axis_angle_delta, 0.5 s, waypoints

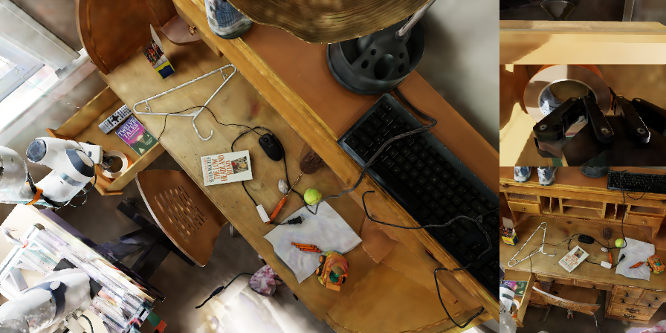R 385 271 43, 7 -1 -100, 21 98 1, 22. Camera 627 -287 1091, 7 5 -100, 58 -81 0

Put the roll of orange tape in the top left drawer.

position: 0.5 -0.2 -0.2; rotation: -0.72 -0.66 0.20 0.9; gripper: 0.0
